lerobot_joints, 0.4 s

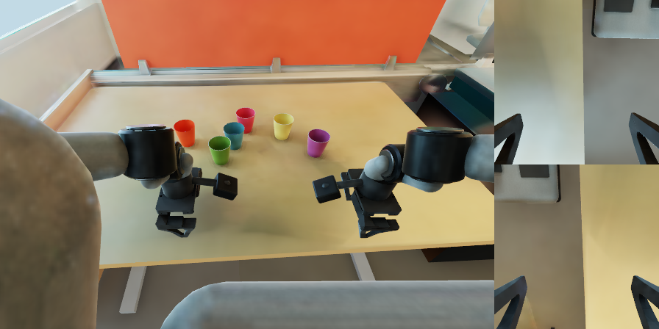R joints -55 72 -75 -142 -7 59 -58, 347 -177 189, 1 -1 -100, 100 1 1, 89. L joints -55 73 -74 -141 -6 59 -58, 350 186 189, -1 1 -100, -100 -3 1, 89. Torso joints 640. Base. Camera 62 60 634, 70 -1 -72, -1 -100 0
{"right_j1.pos": -55.0, "right_j2.pos": 72.3, "right_j3.pos": -75.3, "right_j4.pos": -142.1, "right_j5.pos": -7.3, "right_j6.pos": 59.2, "right_j7.pos": -57.9, "right_grip.pos": 99, "left_j1.pos": -55.2, "left_j2.pos": 73.0, "left_j3.pos": -74.3, "left_j4.pos": -140.8, "left_j5.pos": -5.6, "left_j6.pos": 59.0, "left_j7.pos": -58.3, "left_grip.pos": 99, "t1.pos": 640.0, "forward.pos": 0.0, "left.pos": 0.0, "turn_left.pos": 0.0}

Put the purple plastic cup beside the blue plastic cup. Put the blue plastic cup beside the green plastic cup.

{"right_j1.pos": -55.0, "right_j2.pos": 72.3, "right_j3.pos": -75.3, "right_j4.pos": -142.1, "right_j5.pos": -7.3, "right_j6.pos": 59.2, "right_j7.pos": -57.9, "right_grip.pos": 99, "left_j1.pos": -55.2, "left_j2.pos": 73.0, "left_j3.pos": -74.3, "left_j4.pos": -140.8, "left_j5.pos": -5.6, "left_j6.pos": 59.0, "left_j7.pos": -58.3, "left_grip.pos": 99, "t1.pos": 640.0, "forward.pos": 19.8, "left.pos": 2.0, "turn_left.pos": 0.0}
